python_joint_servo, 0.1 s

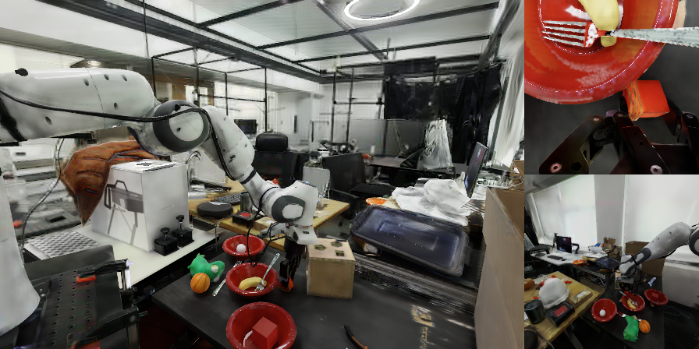R joints 6 80 -10 -59 16 129 58, 683 9 26, -16 5 -99, 91 40 -12, 41. Camera 164 -563 564, 57 80 -21, 82 -58 1
arm.servo_j([0.112, 1.393, -0.181, -1.028, 0.286, 2.247, 1.013])
arm.gripper.move(0.041)

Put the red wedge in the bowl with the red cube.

arm.servo_j([0.134, 1.250, -0.191, -1.191, 0.282, 2.258, 1.001])
arm.gripper.move(0.001)
